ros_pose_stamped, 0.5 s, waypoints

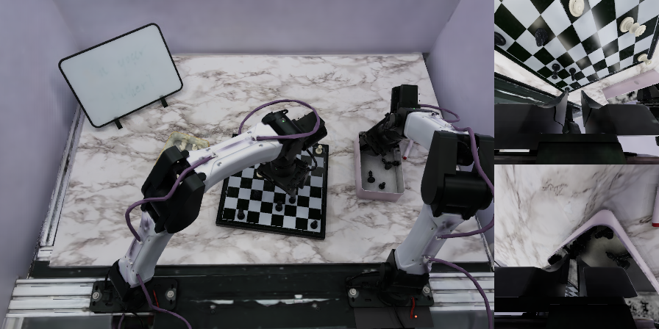R 397 -306 24, 39 7 -92, -73 -59 -35, 17. L 235 -84 92, 6 -8 -99, 77 -63 10, 30. Camera -169 45 953, 48 -1 -88, -2 -100 1
right_pose: {position: {x: 0.3968, y: -0.3060, z: 0.0239}, orientation: {x: -0.876, y: 0.439, z: -0.161, w: 0.118}}
right_gripper: {position: 0.0167}
left_pose: {position: {x: 0.2354, y: -0.0844, z: 0.0921}, orientation: {x: 0.902, y: 0.429, z: 0.011, w: 0.051}}
left_gripper: {position: 0.0298}

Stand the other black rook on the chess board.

right_pose: {position: {x: 0.3936, y: -0.3138, z: 0.0782}, orientation: {x: -0.862, y: 0.436, z: -0.222, w: 0.134}}
right_gripper: {position: 0.0000}
left_pose: {position: {x: 0.2425, y: -0.0621, z: 0.1056}, orientation: {x: 0.951, y: 0.298, z: -0.021, w: 0.077}}
left_gripper: {position: 0.0307}
